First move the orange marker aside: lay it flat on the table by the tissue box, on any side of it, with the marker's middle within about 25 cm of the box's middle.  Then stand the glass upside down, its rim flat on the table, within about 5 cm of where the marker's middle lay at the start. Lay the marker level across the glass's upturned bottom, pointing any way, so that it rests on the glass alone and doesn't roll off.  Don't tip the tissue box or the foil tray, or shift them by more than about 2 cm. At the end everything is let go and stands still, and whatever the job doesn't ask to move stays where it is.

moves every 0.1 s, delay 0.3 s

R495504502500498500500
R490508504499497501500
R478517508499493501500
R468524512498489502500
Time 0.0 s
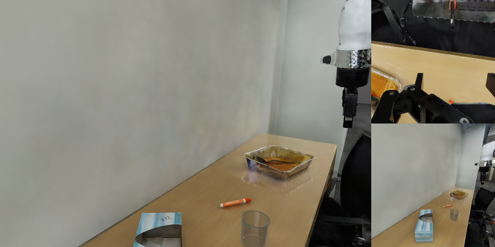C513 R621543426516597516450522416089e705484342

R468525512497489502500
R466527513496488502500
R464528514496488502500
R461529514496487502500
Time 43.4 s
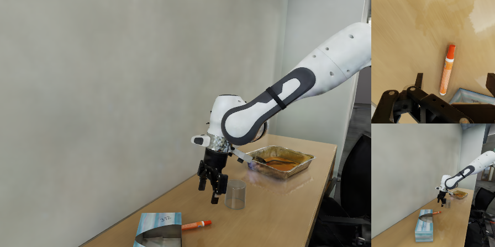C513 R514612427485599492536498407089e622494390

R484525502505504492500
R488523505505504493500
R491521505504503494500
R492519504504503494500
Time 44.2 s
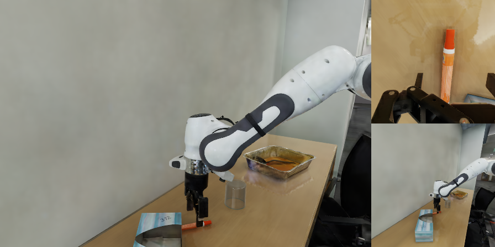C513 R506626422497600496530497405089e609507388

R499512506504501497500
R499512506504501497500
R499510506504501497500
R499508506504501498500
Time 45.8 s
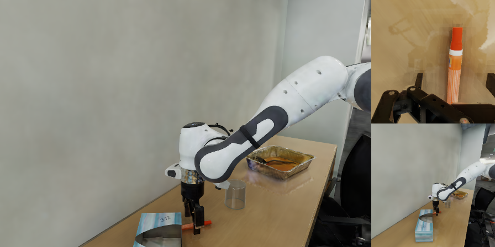C513 R504631423500600500529500404089e605512388

hold
R501499499500500500460
R501499500500500500460
R501499500500500500460
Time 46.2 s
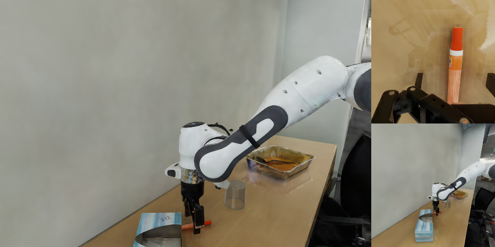C513 R504631423500600500529500404089e605512388

R501499499500500500460
R501499499500500500460
R501499500500500500460
R501499500500500500460
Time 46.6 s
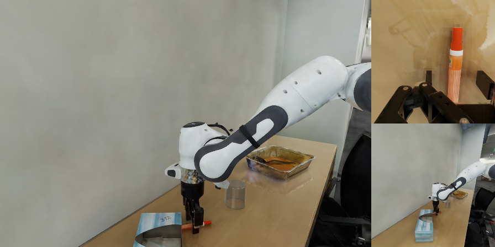C513 R504631423500600500529500404057e605512388

R501499499500500500462
R501499499500500500471
R501499499500500500481
R501499499500500500484
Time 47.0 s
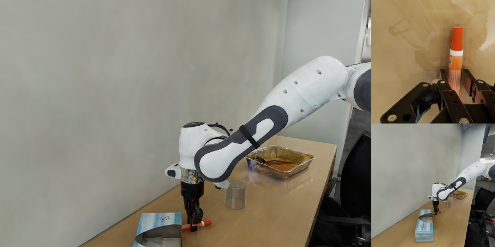C513 R504631423500600500529500404024e605512388

R501499499500500500484
R501499499500500500484
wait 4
R502494500
R503488500
R508474505
R514463509
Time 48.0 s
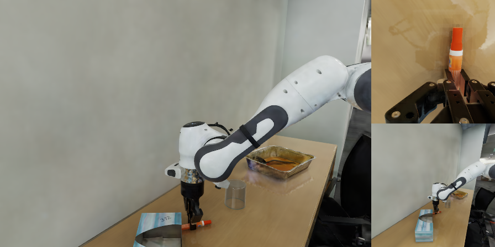C513 R504631423500600500529500404016e606511388

R526453519
R536447526
R546448532
R551450535
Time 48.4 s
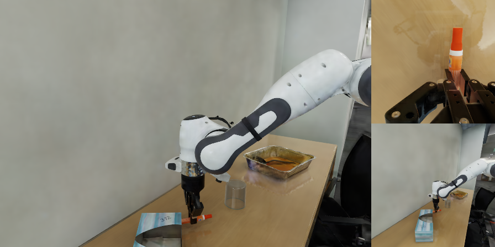C513 R505624424500600500528500404016e608508388

R550461532
R547470529499497501490
R543477525499497501490
R530487516499497500490
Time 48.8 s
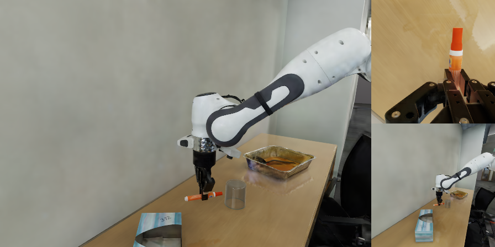C513 R518606436501600501526500403016e618497389

R529491517499497500490
R530493520499496501490
R535493525499496501490
R527495520500497501490
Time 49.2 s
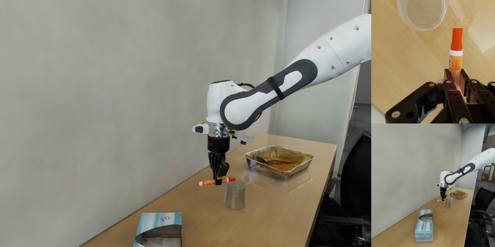C513 R529600443501600500525500403016e626490390

R528499522500497501490
R527504521500497502490
R527508522500497502490
R519507518500497502490
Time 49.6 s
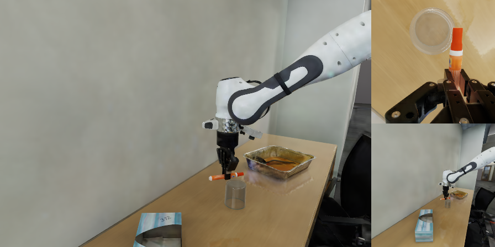C513 R538598450502600500526499403016e631488390

R513510515500497503490
R507513512501497503490
R505515510501497503490
R504515510501497503490
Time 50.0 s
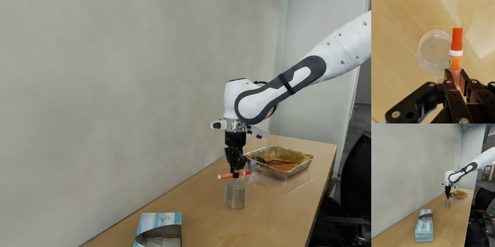C513 R546600455503600499526498403016e633487391

R502513510501497503490
R499510510501497503490
R497510509501497503490
R496511508500497503490
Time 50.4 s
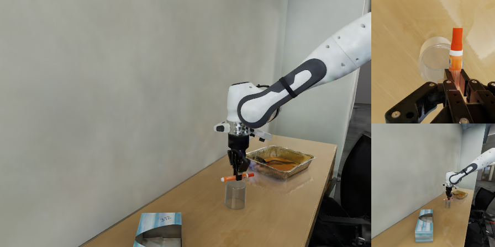C513 R548604456503600499526499403016e634487392

R495513508500497503490
R494515508500497503490
R493514508501497504490
R493511508501497504490
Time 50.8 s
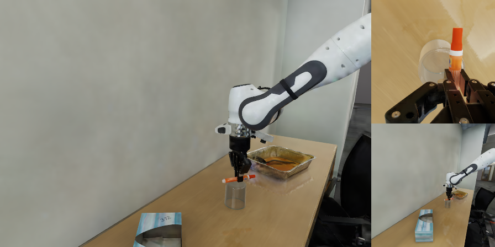C513 R549605456503600499526499404016e634487392

R493508507500498503490
R493506507500498503490
R493505507500498503490
R493505507500498503490
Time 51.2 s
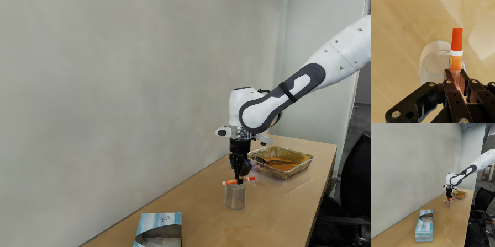C513 R549607456503600500527499404016e633487393

R494505506500498503490
R495504504
R496502502
R497500501
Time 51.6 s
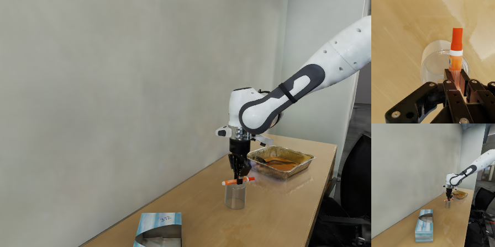C513 R549608458501600500528500404016e633487393

R497499500
R498498500
R498498500
hold
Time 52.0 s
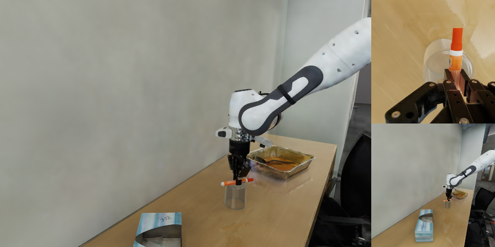C513 R548609458500600500529500404016e632488394

hold
hold
hold
hold
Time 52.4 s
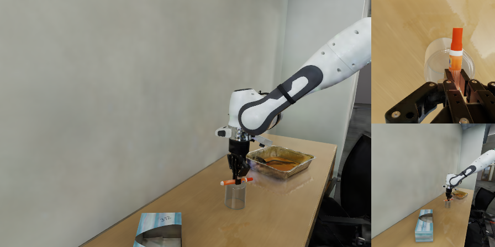C513 R548608458499600500529500404016e632488394

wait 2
R501500500500500499526
R501500500500500499526
R501500500500500499526
R501500500500500499517
R501500500500500499508
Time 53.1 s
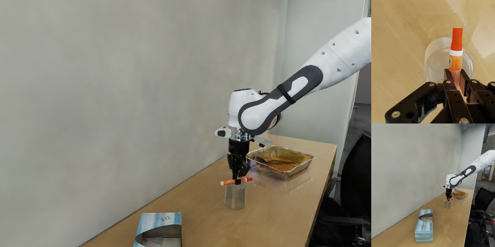C513 R548608458499600500529500404025e632488394

hold
hold
hold
hold
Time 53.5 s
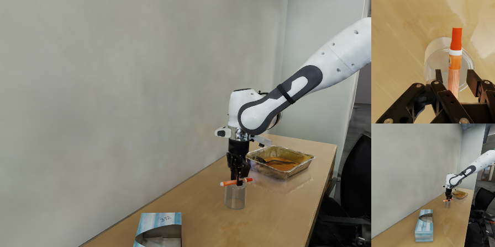C513 R548608458500600500529500404042e632488394

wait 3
R500497500
R500493500
R500479500500500500520
R501466500500501500520
R502451499500501500534
R504441499500501500525
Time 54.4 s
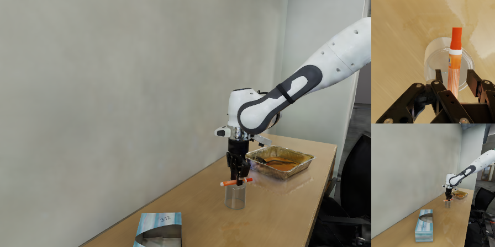C513 R547608458500600500529500404044e632488393

R505447499501501501526
R505457499501501501517
R506475499501501500508
R506489499
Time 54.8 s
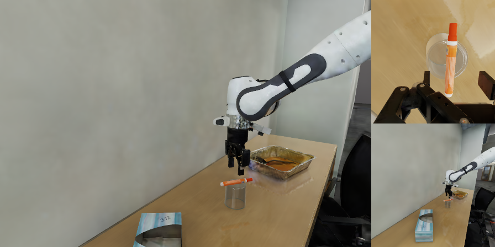C513 R546593459500600499530499404081e635485392

R505497499
R505499499
R504499499
R504499499
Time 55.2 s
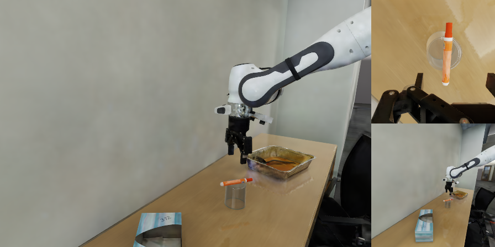C513 R547587458500600500530500405089e638484390

R504499499
R503499499
R503499499
R503499498
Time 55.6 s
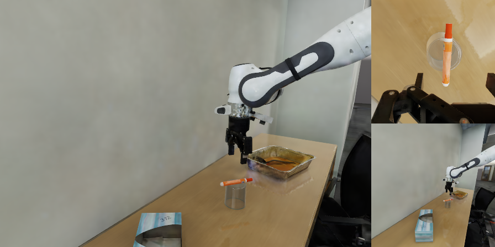C513 R547587458500600500529500404089e638484390

R503499498
R503499499
R502500499
hold
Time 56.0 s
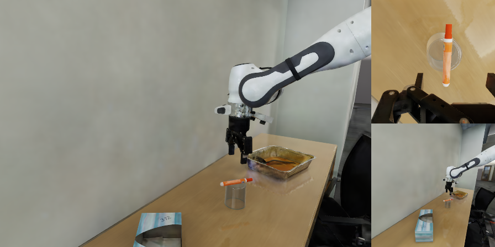C513 R547587458500600500529500404089e638483390

hold
hold
hold
hold
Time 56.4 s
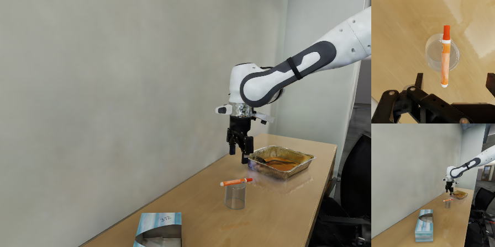C513 R548587458500600500529500404089e639483390

hold
hold
hold
hold
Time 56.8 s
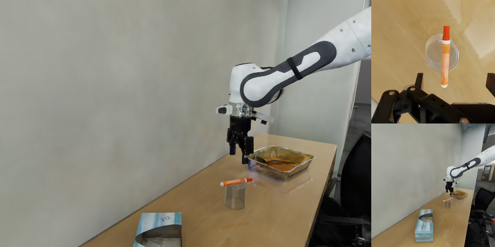C513 R548587458500600500529500404089e639483389

hold
hold
hold
hold
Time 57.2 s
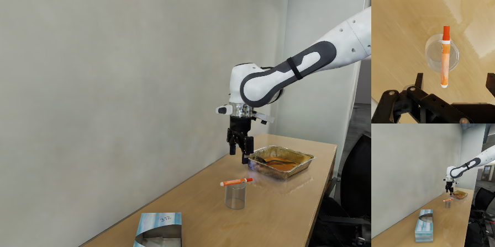C513 R548587458500600500529500404089e639483389

hold
hold
hold
hold
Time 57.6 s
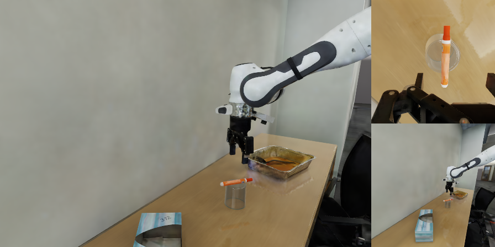C513 R548587458500600500529500404089e639483389

done
